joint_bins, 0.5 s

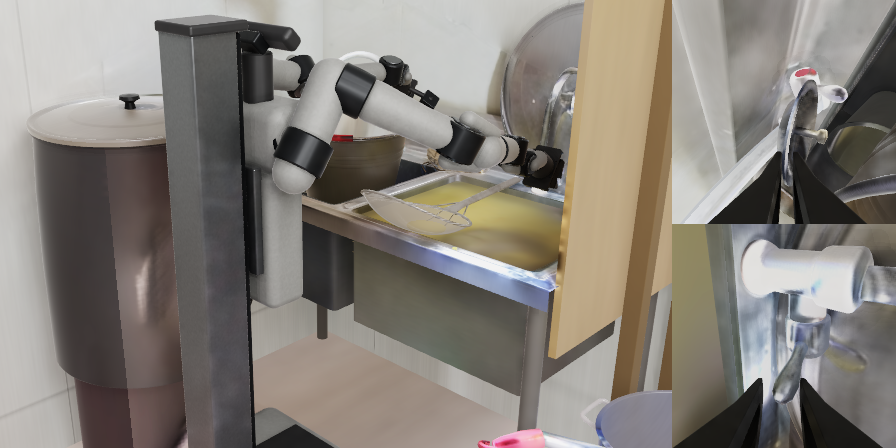R joints -56 36 -54 -67 -17 15 -20, 693 -246 336, 82 5 -57, 57 3 82, 23. L joints -68 3 -24 -34 -65 30 -66, 707 269 418, 45 41 -80, -82 -18 -55, 7. Camera -1024 -1238 954, 66 67 -36, 71 -70 0

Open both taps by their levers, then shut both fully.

125 128 130 125 128 129 129 82 137 115 163 116 79 121 105 0
